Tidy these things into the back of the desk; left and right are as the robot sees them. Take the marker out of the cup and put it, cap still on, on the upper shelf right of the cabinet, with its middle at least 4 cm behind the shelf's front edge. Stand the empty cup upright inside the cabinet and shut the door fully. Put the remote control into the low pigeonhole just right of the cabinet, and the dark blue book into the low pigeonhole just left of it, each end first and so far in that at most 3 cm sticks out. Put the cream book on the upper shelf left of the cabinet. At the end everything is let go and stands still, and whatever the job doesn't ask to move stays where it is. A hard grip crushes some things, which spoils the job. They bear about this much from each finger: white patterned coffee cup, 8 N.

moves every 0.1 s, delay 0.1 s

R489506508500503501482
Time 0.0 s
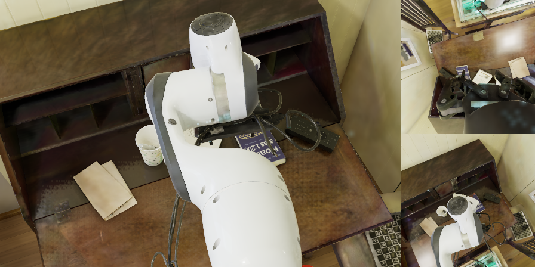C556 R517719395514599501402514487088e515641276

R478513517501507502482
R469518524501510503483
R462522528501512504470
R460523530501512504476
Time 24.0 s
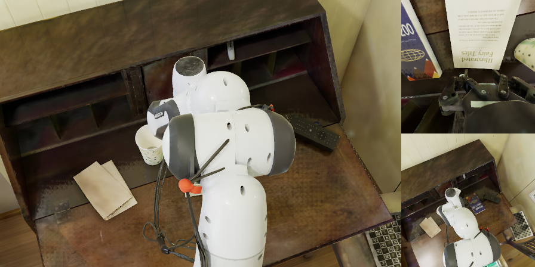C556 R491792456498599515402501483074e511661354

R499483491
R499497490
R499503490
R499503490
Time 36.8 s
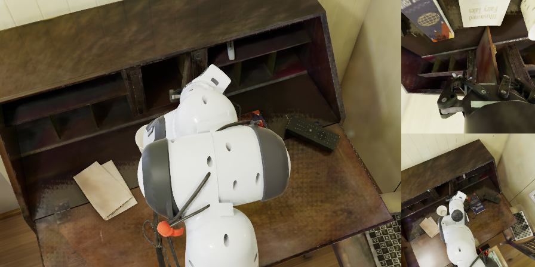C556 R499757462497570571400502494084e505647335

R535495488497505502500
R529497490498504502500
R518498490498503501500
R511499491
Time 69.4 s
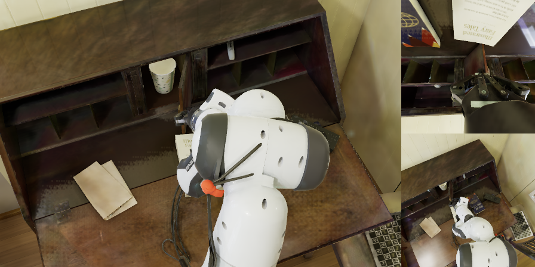C556 R486774459471564571406497465000e521659351

R472498505501501497500
R469498510500501497500
R478498511501501497500
R476499517501501496500
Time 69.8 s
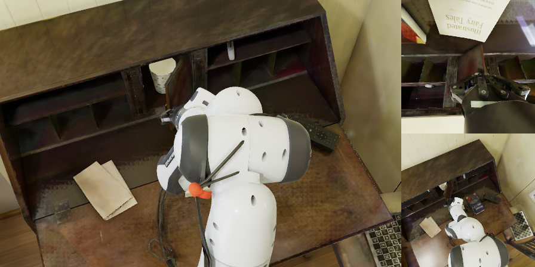C556 R477773460471563572406497465000e515659352

R475501522500501496500
R475504528499501496500
R474506532499501497500
R483507526499501497500
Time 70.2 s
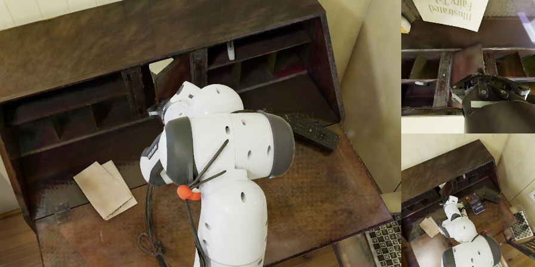C556 R469771466473563572406498466000e509660353

R487508526499501497500
R490509525499500497500
R492509523499500497500
R493509522499500497500
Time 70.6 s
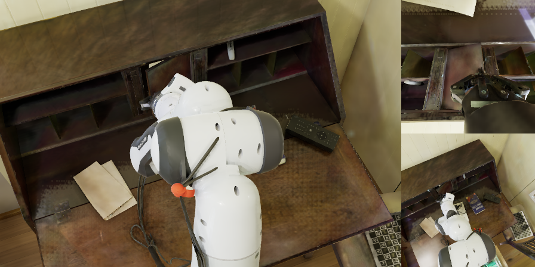C556 R465771472473563573406498467000e506662356

R495509520499500497500
R496509515499500497500
R497508514499500497500
R498508513499500497500
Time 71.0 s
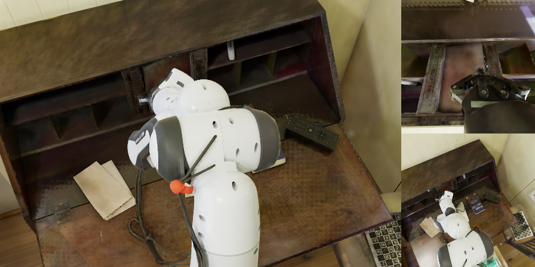C556 R464772476473563573406498467000e506664357

R499508511499500497500
R499508510499500497500
R499508510499500497500
R498508511499500497500
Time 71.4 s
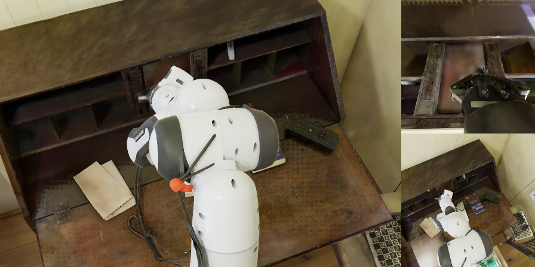C556 R463772478473563573406498467000e505665358

R497508511498500497500
R498508509498500497500
R499507507499500497500
R499507505499500497500
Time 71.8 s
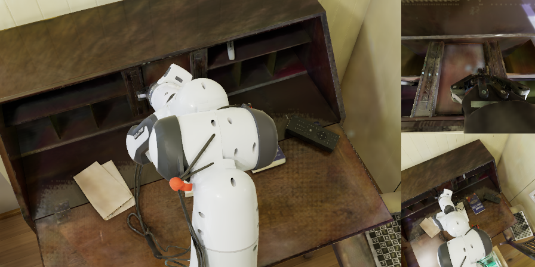C556 R463772479473563573406498467000e505666359

R499507505499500497500
R499507505499500497500
R499507505499500497500
R499506505
R499504505
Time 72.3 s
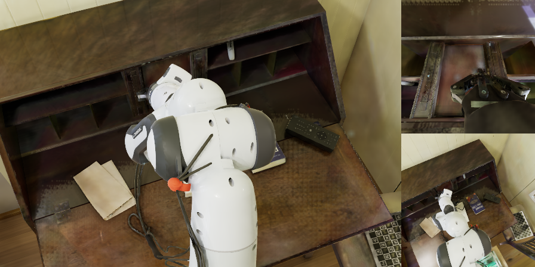C556 R463773479474564572406499467000e504666359

R500500500
hold
hold
hold
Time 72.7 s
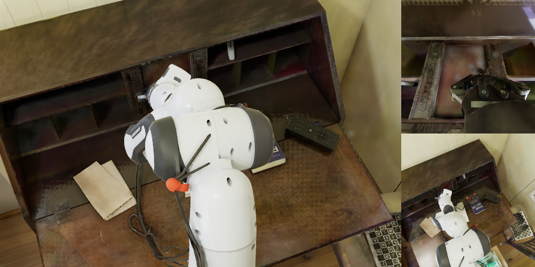C556 R463773479474564572406500467000e504666359

hold
R506500486
R511501473
R522509467494502498530
R533516463489503496530
R532513468488503496528
R536515472484505495540
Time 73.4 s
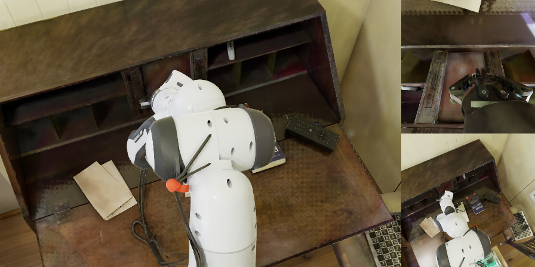C556 R468779474477570568405500468020e504665358

R537519475481505494540
R529513479485505495534
R530514479484505495540
R531516478482506495535
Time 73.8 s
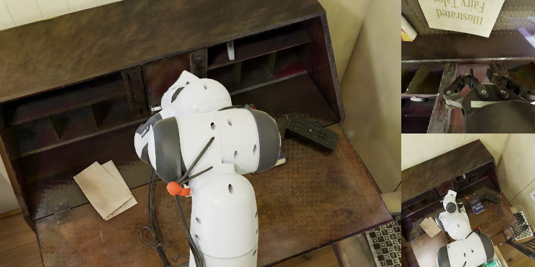C556 R477785470484581557404501472054e505662356

R523512481485505497526
R523509481485505497518
R522508479485505497509
R523508478485506497500
